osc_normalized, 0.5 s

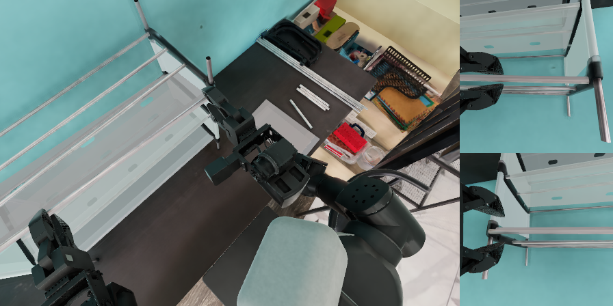R 487 -190 470, 96 -13 -25, 25 -4 97, 51. L 522 255 479, 96 -8 -26, 26 -3 97, 15. Camera 206 16 996, 24 -25 -94, -72 -69 0

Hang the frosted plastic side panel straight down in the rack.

[0.019, 0.050, 0.003, 0.000, 0.000, 0.000, -0.08, 0.001, 0.000, 0.001, -0.001, 0.000, 0.001, 1.00]
